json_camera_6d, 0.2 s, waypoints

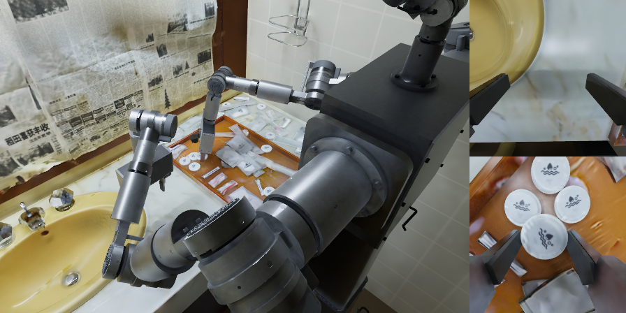R -122 -8 1229, -21 73 65, -4 -67 74, 43. L -255 117 990, -8 68 73, 70 -48 52, 77. Camera 864, 0 -74 -67
{"right": {"position": [-0.122, -0.008, 1.229], "rotation": [-0.977, -0.129, -0.171, -0.042, -0.666, 0.744], "gripper": 0.043}, "left": {"position": [-0.255, 0.117, 0.990], "rotation": [-0.705, -0.557, 0.439, 0.704, -0.481, 0.522], "gripper": 0.077}}

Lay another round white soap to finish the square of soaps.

{"right": {"position": [-0.117, 0.008, 1.247], "rotation": [-0.978, -0.127, -0.163, -0.038, -0.665, 0.746], "gripper": 0.032}, "left": {"position": [-0.255, 0.117, 0.990], "rotation": [-0.706, -0.556, 0.438, 0.703, -0.481, 0.524], "gripper": 0.076}}
